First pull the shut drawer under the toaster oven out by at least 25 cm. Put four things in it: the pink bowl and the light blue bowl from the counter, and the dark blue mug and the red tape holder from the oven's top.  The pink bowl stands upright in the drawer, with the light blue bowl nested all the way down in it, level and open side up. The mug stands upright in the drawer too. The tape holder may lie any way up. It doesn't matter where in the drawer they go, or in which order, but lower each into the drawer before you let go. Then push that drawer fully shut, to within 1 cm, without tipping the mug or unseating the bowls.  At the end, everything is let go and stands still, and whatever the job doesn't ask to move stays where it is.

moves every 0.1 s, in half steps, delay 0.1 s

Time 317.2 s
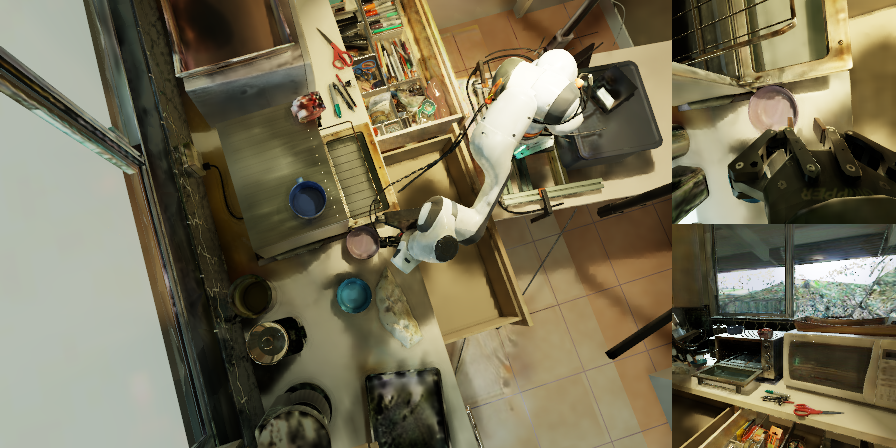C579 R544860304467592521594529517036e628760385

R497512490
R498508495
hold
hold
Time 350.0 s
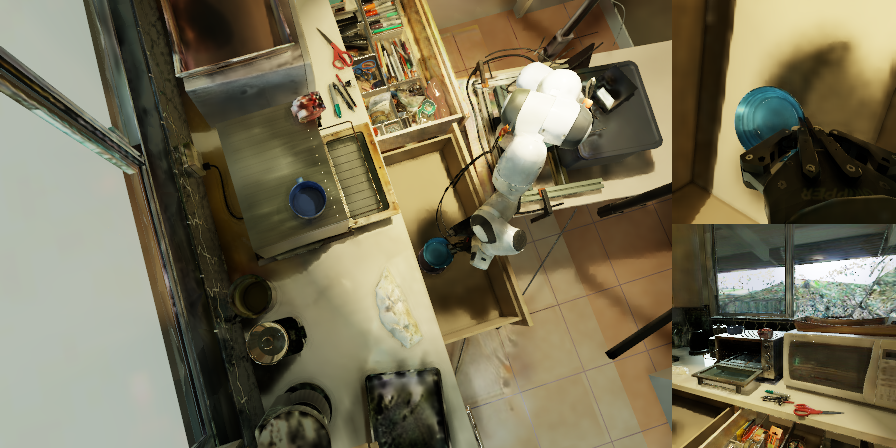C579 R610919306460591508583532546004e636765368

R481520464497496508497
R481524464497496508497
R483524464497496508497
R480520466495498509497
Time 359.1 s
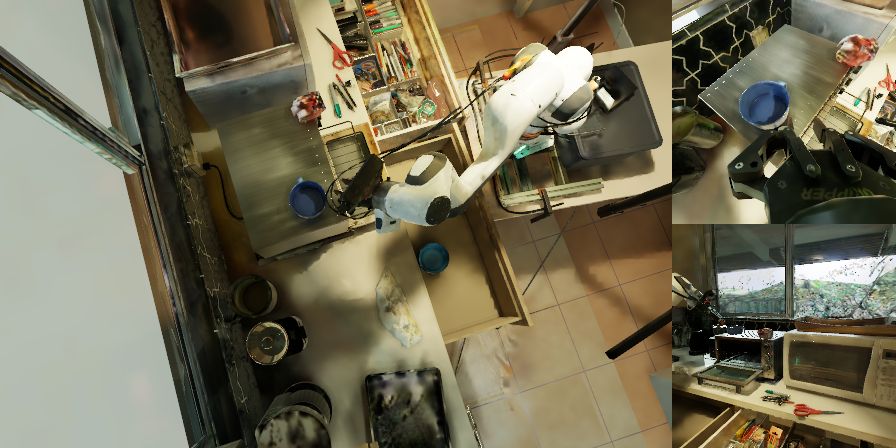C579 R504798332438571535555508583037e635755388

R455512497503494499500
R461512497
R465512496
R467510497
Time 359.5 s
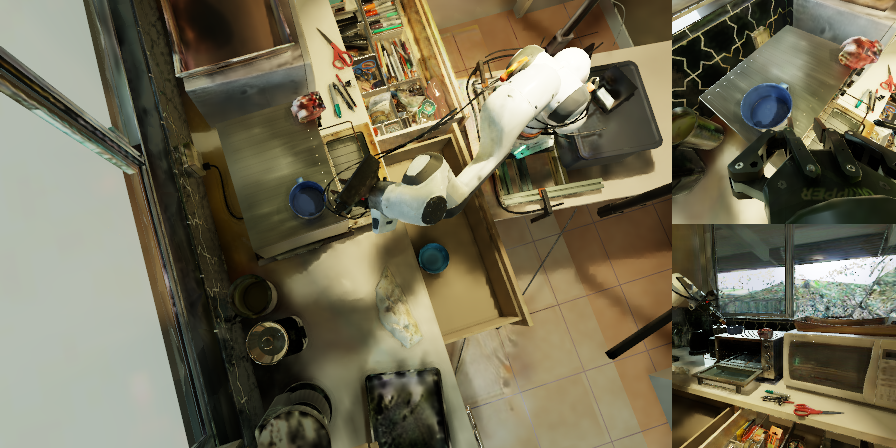C579 R502798332438571534555508583037e634756387

R467510497
R470510496
R476508496
R485504495
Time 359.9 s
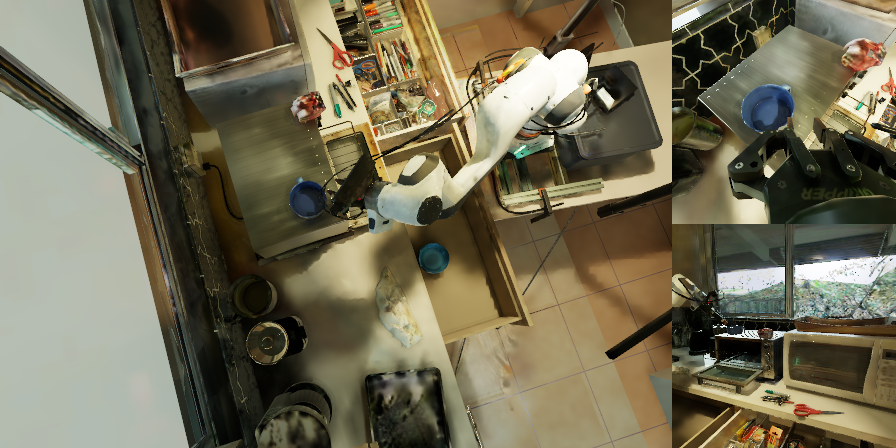C579 R499799332438571535554506584037e632757386

R493500495
R499496497
R503496499
R504496499
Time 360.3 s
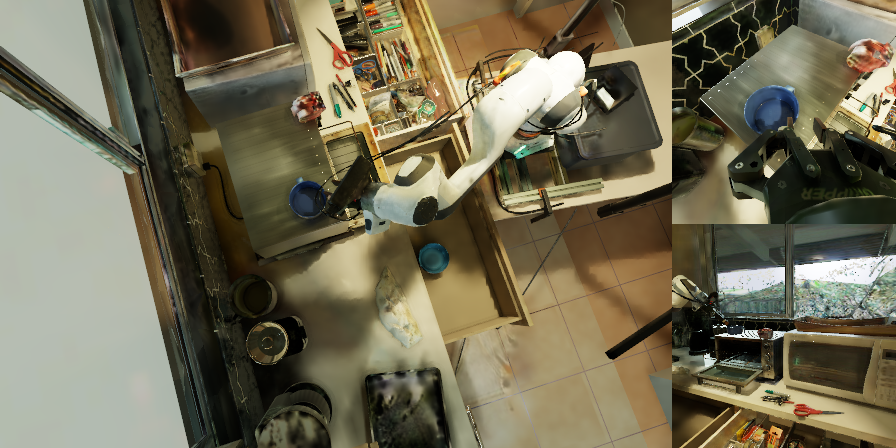C579 R497800331438571534553507584037e631758386

R506500502
R506500502
R506500502
R506500502
R506500502
R506500502
R506500502
R493514508
R480528514
R463544521
R450556527
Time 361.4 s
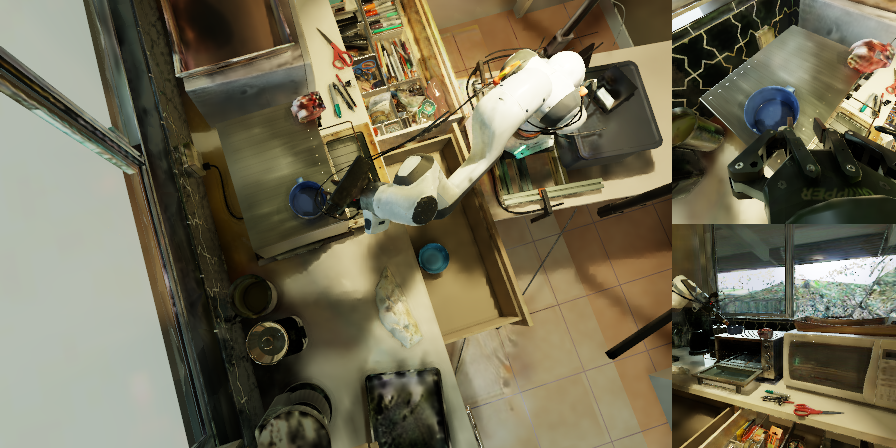C579 R496801332438571534553507585037e630759386

R447558524
R448554520
R457544513
R464532506
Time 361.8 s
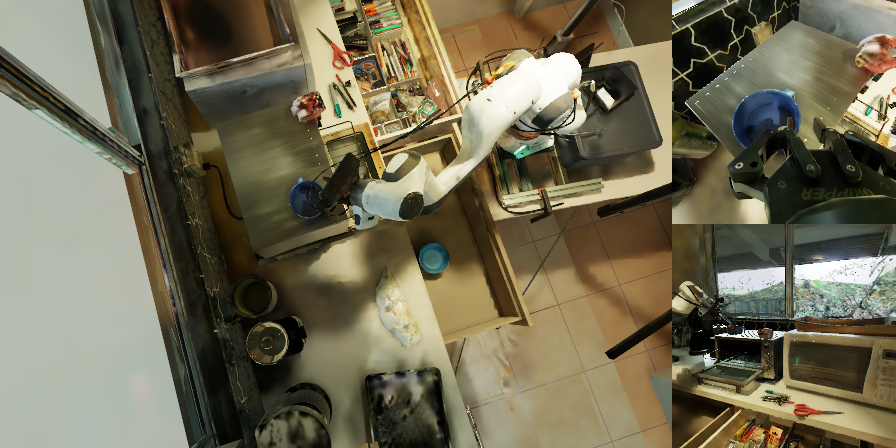C579 R490808336438571534553506584037e627760386

R474518502
R480508497
R482504496
R485502495
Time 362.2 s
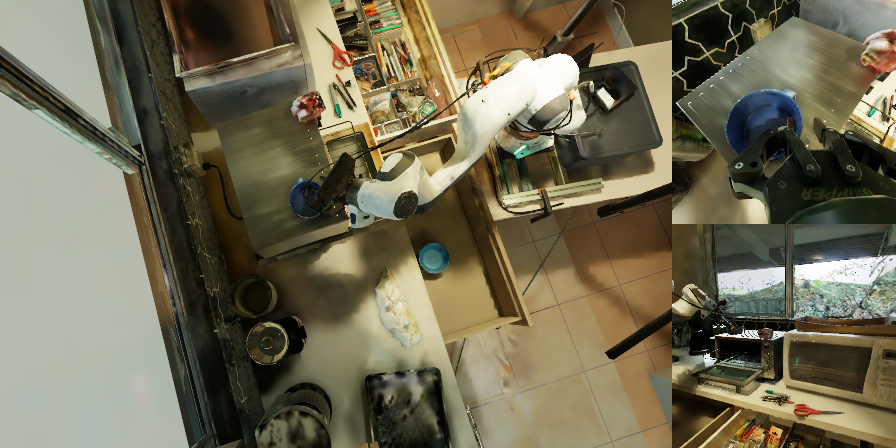C579 R488811337438571534553506585037e626762386

R485502495499502502464
R484502497499502502464
R486502497499502502468
R489504496499502502479
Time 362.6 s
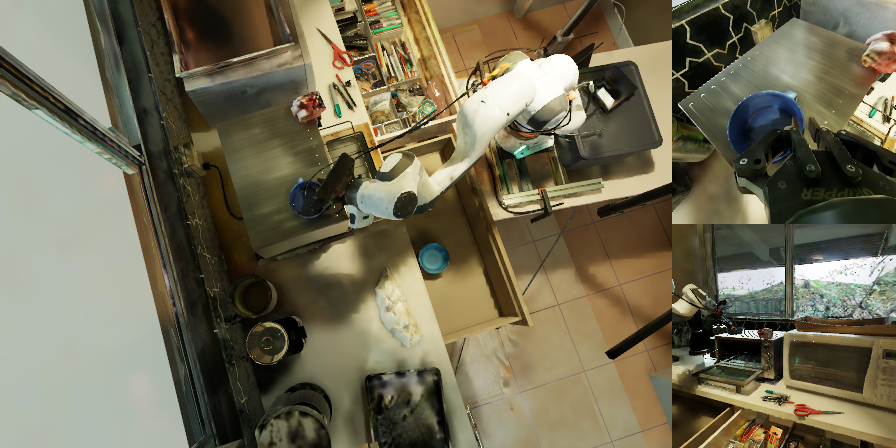C579 R488811337438570534553506585017e625762386

R494504498499502502489
R498504499500502500494
R502504501500502500494
R502504501500502500494
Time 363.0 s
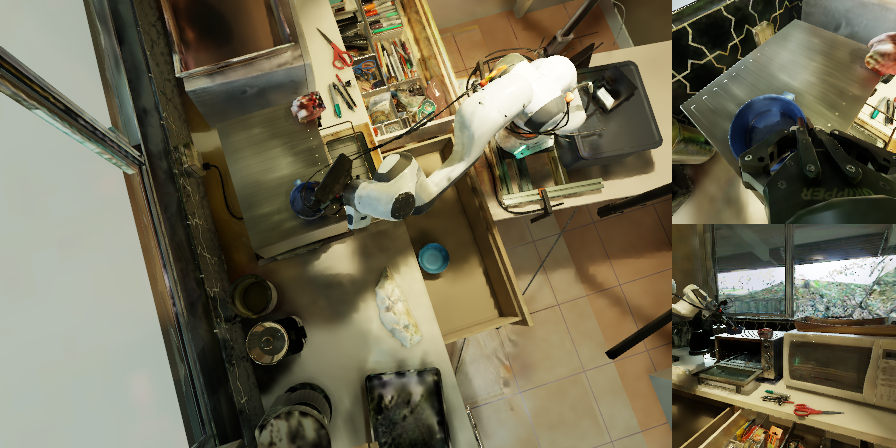C579 R486811336437570534553507585006e624763385

R504504501
R504504501
R504504501
R504504501
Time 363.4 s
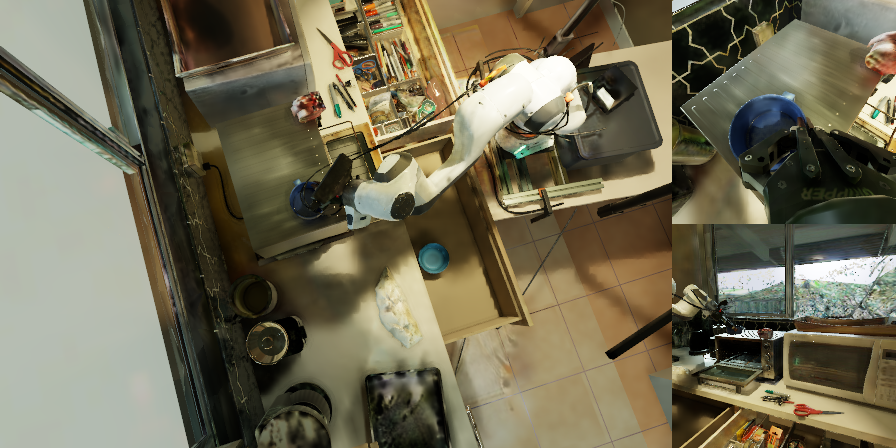C579 R486811336437570534553507584006e624763385

R504488501
R504472501
R504452501
R504434499
R505442498
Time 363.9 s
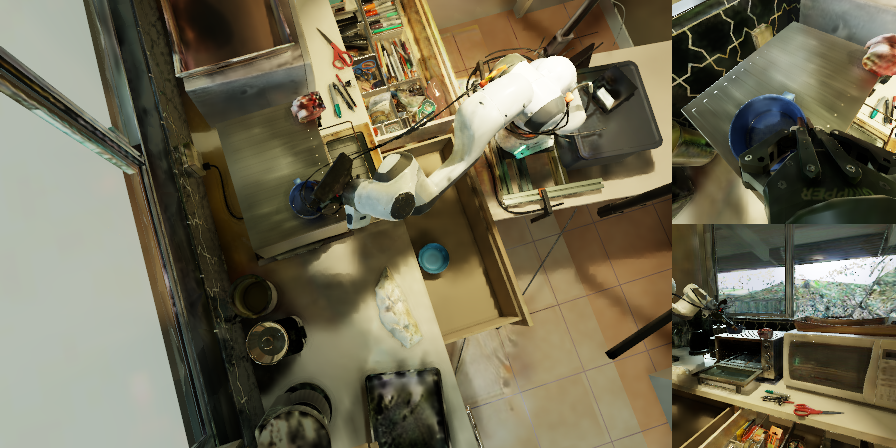C579 R486809337437570535554508584006e624763385

R505460498
R505478498
R505486498500496494494
R505488498500496494494
